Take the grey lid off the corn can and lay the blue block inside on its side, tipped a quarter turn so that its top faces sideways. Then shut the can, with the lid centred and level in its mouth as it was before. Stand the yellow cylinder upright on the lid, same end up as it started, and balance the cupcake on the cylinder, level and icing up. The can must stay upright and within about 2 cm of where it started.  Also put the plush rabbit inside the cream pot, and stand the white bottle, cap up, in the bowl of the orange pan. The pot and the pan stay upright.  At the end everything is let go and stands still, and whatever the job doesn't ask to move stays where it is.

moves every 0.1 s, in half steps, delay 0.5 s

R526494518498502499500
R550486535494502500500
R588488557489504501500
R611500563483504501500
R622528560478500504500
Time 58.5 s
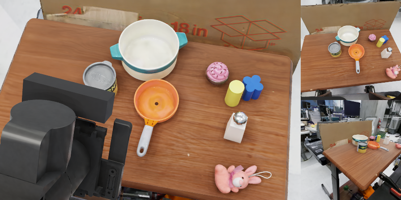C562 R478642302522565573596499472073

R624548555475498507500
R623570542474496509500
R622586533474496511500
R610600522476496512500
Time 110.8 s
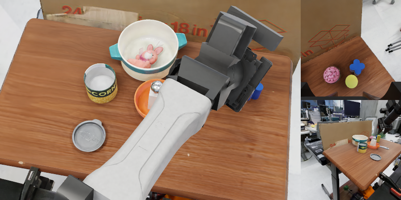C562 R536678348546572553576500435049

R520532518505500497500
R526536524507500496500
R525534522507500496500
R521530521507500496500
R512522516505498497500
R506518514
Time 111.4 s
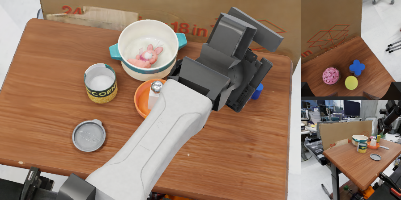C562 R537680348546571553576500434049

R502514509
R500512506
R498510501
R498508501
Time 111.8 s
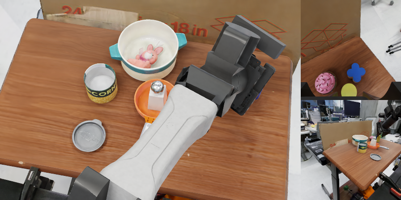C562 R540687351548570554575500434049

R496510499
R496508499
R496508499
R496506499
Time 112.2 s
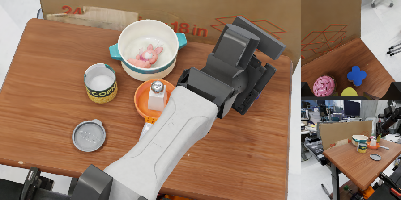C562 R541688352548568555575500434049

R498504501
hold
hold
hold
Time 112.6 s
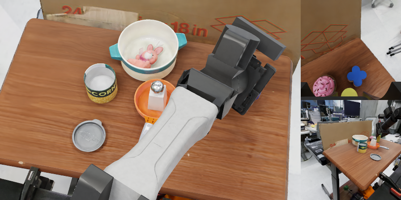C562 R541688352548568555575500434049

hold
hold
hold
hold
R500498500500502500495
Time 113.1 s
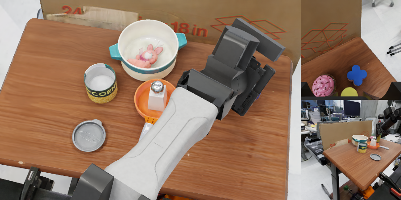C562 R541689352548569555575500434049

R500498500500502500495
R500498500500500500489
R500498500500500500489
R499496502500500500495
R500496500500500500489
R500496500500500500489
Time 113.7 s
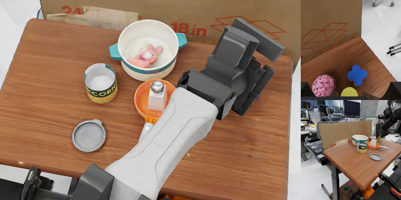C562 R541689352548569555575500434044

R498498499500500500489
R498498499500500500489
R498498499500500500495
R500498500500500500495
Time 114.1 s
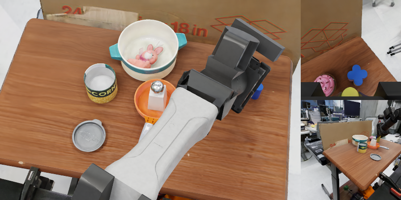C562 R541689352548569555575500434030

R500480500502500499495
R500464500505500497505
R492432498507500496500
R487400496510500495500
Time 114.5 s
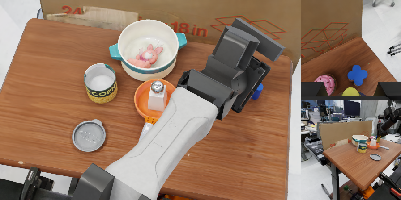C562 R541689352548569555575500434026

R465364492510496495500
R451334490512492493500
R415334500510484493500
R378352511507474496500
R344402528501464498500
R325448537496458501500
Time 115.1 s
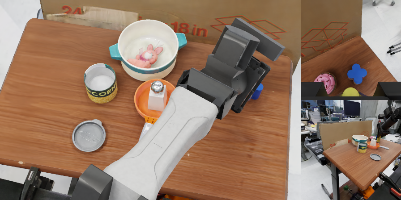C562 R540687351547569554575500434027

R323484543493456502500
R327500544493456502500
R335502544496458501500
R340502549500458500500
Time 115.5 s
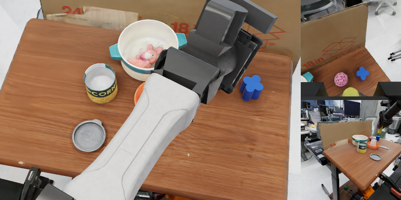C562 R530665352546565561580501440027

R343512553502458499500
R345524555502458499500
R359538557502462499500
R373544557505466497500
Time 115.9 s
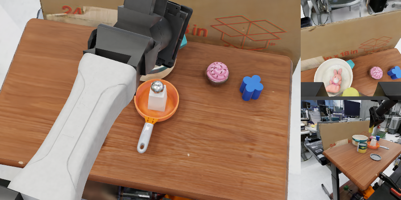C562 R498663362527567569593501463027

R405546547507474498500
R431544543509482498500
R462540537509490498500
R481544530509494498500
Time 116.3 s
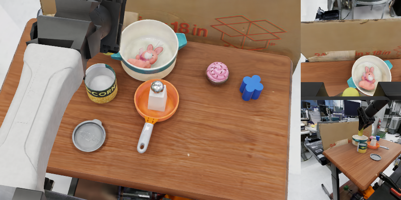C562 R472667369511568572599501484027

R495546524504496499500
R497546518
R497542516
R498538514
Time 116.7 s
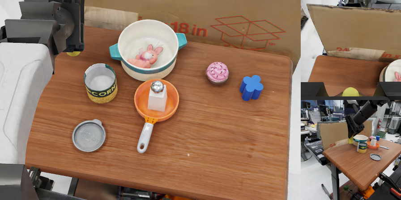C562 R458675374503569572600501495027

R497530512
R497526510502498499500
R498520508
R498516506
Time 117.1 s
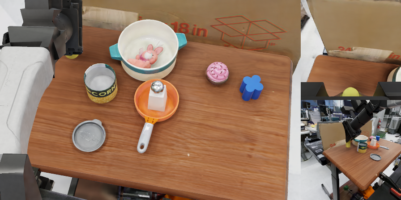C562 R457682376502569572600500497027

R498508506
R498504508
R498504506
R498504506
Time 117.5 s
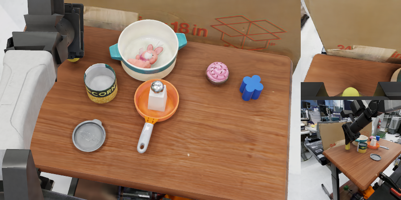C562 R457686377502569572600500497027

R499506504
R499508502
R498506499
hold
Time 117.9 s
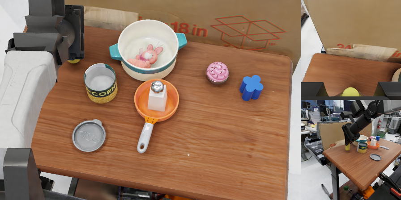C562 R457687377502569572600500497027

hold
hold
hold
hold
